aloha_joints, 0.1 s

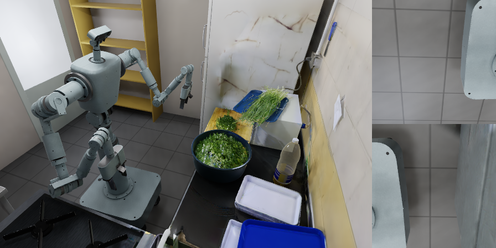R joints 129 -67 -82 -120 33 145 12, 343 -413 156, 5 2 -100, -4 -100 -2, 88. L joints -128 -90 100 -114 -13 150 -19, 428 412 175, -18 -1 -98, -1 -100 1, 88. Base. Head 0 38. Camera 904 -1059 1045, -24 79 -56, 96 30 0
[-2.243, -1.572, 1.750, -1.985, -0.233, 2.613, -0.333, 1.00, 2.251, -1.162, -1.424, -2.087, 0.572, 2.523, 0.205, 1.00, 0.000, 0.000, 0.000, 0.000, 0.659]

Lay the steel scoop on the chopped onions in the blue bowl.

[-2.243, -1.572, 1.750, -1.985, -0.233, 2.614, -0.333, 1.00, 2.251, -1.162, -1.424, -2.087, 0.572, 2.523, 0.205, 1.00, 0.009, 0.004, 0.002, 0.000, 0.659]
